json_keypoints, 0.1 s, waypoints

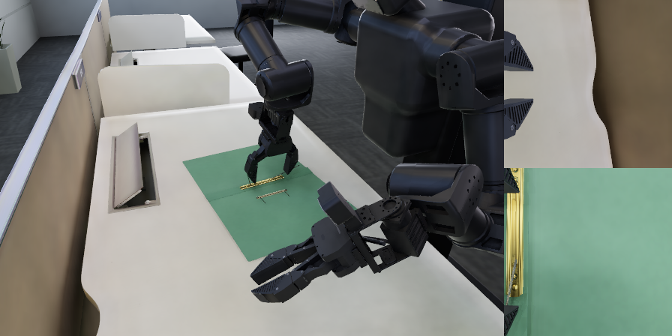R 293 -122 8, 3 -19 -98, -99 -14 0, 108. L 489 352 124, 80 -20 -56, -26 -97 -3, 31. Camera 639 757 609, -27 -82 -51, -95 31 0
{"right": {"points": [289.3, -99.3, 125.4, 355.9, -113.3, 7.8, 229.5, -131.2, 7.6]}, "left": {"points": [392.5, 375.5, 191.0, 482.5, 327.2, 123.1, 495.5, 376.2, 124.4]}}

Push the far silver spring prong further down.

{"right": {"points": [291.0, -100.4, 117.1, 357.2, -115.9, -0.5, 230.8, -133.6, -0.1]}, "left": {"points": [391.8, 376.8, 191.4, 481.9, 329.3, 123.3, 494.5, 377.4, 124.6]}}
